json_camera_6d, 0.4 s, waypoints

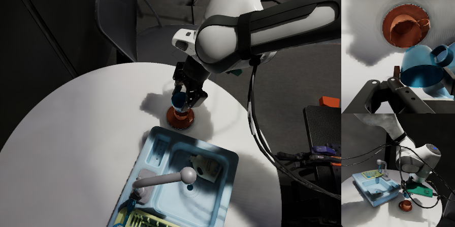R 30 -38 681, -32 64 70, 40 76 -51, 58. Camera 721, 0 -45 -89
{"arm": {"position": [0.030, -0.038, 0.681], "rotation": [0.857, -0.120, 0.502, 0.404, 0.760, -0.508], "gripper": 0.058}}

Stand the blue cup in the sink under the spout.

{"arm": {"position": [0.069, 0.102, 0.561], "rotation": [0.670, -0.303, 0.677, 0.665, 0.651, -0.367], "gripper": 0.018}}
